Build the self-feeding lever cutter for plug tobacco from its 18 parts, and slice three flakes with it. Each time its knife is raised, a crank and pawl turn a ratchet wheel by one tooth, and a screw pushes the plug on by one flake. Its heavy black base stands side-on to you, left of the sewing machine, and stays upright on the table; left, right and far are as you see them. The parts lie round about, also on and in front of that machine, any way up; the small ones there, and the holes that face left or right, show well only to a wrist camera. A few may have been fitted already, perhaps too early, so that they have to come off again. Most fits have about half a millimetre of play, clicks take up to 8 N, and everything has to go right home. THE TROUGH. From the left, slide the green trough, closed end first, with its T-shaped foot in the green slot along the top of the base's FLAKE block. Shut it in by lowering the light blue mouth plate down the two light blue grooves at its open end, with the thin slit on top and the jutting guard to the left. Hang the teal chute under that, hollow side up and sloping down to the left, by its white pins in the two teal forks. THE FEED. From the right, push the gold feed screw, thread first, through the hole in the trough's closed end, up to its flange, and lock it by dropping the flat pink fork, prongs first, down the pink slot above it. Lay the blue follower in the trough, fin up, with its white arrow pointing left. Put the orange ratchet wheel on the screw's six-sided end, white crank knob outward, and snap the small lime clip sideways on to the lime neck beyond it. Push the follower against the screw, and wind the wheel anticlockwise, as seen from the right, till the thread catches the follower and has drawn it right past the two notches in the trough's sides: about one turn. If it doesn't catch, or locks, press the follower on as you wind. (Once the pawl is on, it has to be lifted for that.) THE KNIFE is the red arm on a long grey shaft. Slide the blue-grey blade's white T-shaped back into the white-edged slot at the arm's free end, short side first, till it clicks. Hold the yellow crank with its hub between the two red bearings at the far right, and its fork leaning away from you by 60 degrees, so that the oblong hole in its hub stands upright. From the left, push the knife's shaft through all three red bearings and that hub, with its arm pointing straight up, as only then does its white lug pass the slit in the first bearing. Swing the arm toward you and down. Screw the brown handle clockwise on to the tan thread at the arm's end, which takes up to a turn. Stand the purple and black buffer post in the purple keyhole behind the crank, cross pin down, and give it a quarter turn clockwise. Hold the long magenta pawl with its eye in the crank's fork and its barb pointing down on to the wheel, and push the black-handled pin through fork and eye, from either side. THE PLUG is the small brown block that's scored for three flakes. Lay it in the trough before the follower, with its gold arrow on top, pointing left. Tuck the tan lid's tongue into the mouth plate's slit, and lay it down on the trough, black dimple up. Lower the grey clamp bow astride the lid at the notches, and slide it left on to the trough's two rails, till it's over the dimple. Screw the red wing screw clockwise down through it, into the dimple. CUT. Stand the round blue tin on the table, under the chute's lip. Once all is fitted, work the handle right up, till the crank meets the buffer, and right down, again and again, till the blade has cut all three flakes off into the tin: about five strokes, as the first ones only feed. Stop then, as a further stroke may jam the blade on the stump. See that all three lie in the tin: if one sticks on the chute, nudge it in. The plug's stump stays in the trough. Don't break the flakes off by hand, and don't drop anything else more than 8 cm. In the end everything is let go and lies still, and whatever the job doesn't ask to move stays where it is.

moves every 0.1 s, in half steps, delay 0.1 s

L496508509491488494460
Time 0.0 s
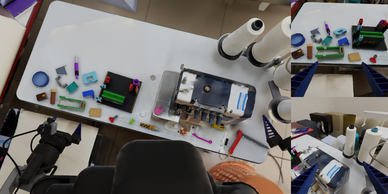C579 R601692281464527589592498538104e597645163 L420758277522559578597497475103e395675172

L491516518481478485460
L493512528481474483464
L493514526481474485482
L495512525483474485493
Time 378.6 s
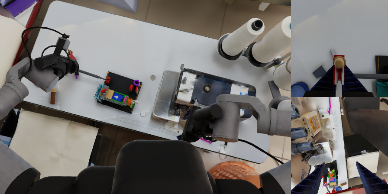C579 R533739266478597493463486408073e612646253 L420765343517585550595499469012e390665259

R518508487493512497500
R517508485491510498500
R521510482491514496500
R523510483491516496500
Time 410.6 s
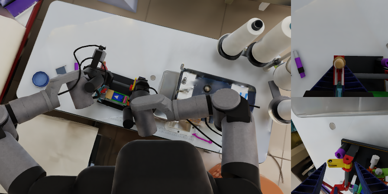C579 R489766313497585553471550418067e559686277 L455765332517584551595500468012e396674262

R496486501
R494486501
R494486503 L500500500
R494486503
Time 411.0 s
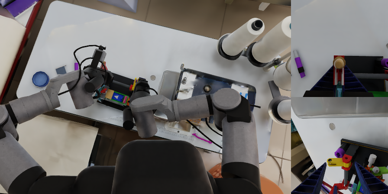C579 R490765312497585553471550418067e559686277 L455765332517584551595500468012e396675262

R496486503
R496486501 L502500500
R494488503
R493492505 L504500499
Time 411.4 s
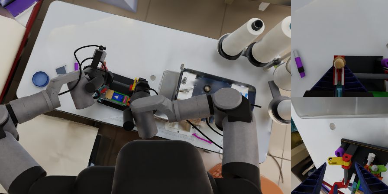C579 R490764312497585553471550418067e559685277 L456765331517584551595500469012e397675262

R495492505 L504500499
R495492505 L504498499
R493492503 L504498499
R496494503 L506500499
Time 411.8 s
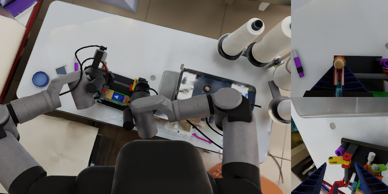C579 R489763312496585553471550418067e559685277 L456765331517584551595500469012e397675263

R498498502 L506500499
L504500499
L504500499
L504500499
L504500499
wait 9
L503510504
L503518507500502498490
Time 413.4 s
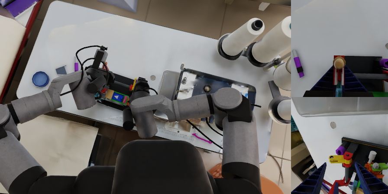C579 R489763313496585553471550418067e559685277 L457765332517584552595500469012e397676263

L503520507
L501520504
L500516500
L497516496
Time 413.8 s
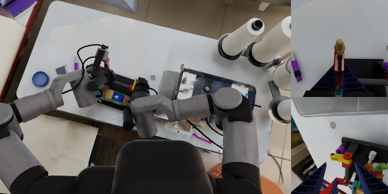C579 R489763313496585553471550418067e559685277 L457767334518584552595500468012e399677263

L499518494
L497520494
L497520493
L496520491
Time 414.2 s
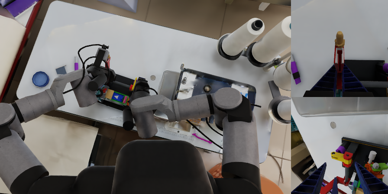C579 R489763313496585553471550418067e559685277 L458769335518583552595500468012e399678264

L496518491
L496516489
L496514489
L496514489
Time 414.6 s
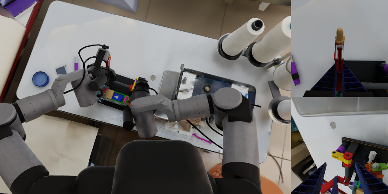C579 R489763313496585553471550418067e559685277 L458769335518583553595500468012e400678264

L496514489
L496514489
L496512489
L496512489
L496512489
L496512489
L496512489
L496512489
L496512489
L496512489
L497506494498500500514
L500498500500500500511
L500498500500500500508
L494498503
L488480492
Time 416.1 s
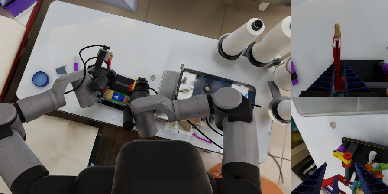C579 R489763313496585553471550418067e559685277 L459770334519583552595499468021e399678263

L484460481
L457466486498492502500
L432480494494486501500
L441492501496488503500
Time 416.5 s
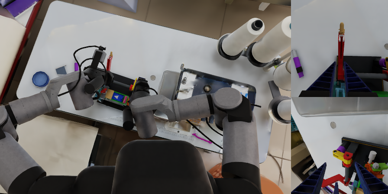C579 R489763313496585553471550418067e559685277 L452764331517584551596498472021e395674261

L444502506496486503535
L434514506492480501535
L415516512493476503523
L419520511493476503506e492508487
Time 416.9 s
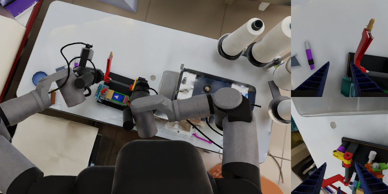C579 R489763313496585553471550418067e559685277 L441766332510587549599497484055e393672259

L421526511492474501500e496514489
L426528508492474501500
L426526508493474503500
L426526506492474501500
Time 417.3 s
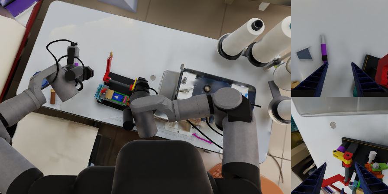C579 R489763313496585553471550418067e559685277 L427771334502589545600497501056e392674258

L427524503492474501500
L425524504494474503500
L427524503494474501500
L429522501492476501500
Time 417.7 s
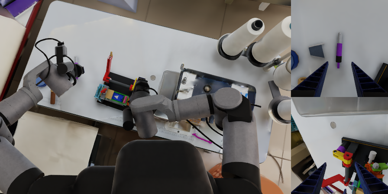C579 R489763313496585553471550418067e559685277 L414776334494592540598498519056e393675258

L452512503496486503500
L460508503498488502500
L462510501498488500500
L459510499498488502500
